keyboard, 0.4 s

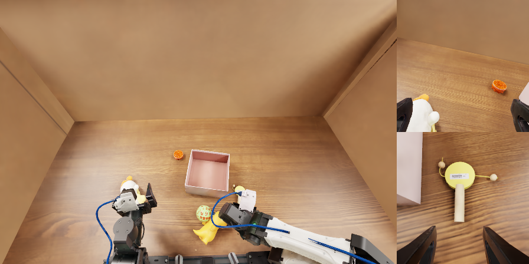R 183 804 238, 13 77 62, 98 1 -21, 47. L -234 689 269, -14 12 98, 98 -14 16, 95. Camera 873, 0 78 63, 100 0 0

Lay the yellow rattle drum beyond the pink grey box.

R> f9 w9 x1
